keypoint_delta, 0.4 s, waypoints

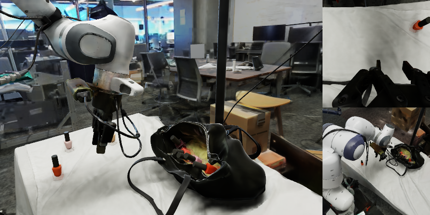R -188 293 569, -26 96 -10, -47 -3 88, 50. Camera 421, -1 31 95, 100 4 0

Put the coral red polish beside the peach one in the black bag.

R425536540400463504449467510
